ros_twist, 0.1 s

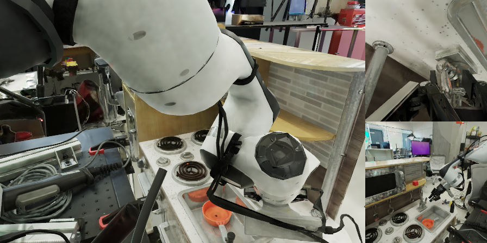R 685 -86 81, 46 46 -76, -81 56 -15, 39. Camera 295 -485 534, 31 85 -42, 94 -34 0

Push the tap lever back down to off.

twist: {linear: {x: 0.000, y: 0.000, z: 0.000}, angular: {x: 0.00, y: 0.00, z: 0.00}}
gripper: {position: 0.038}
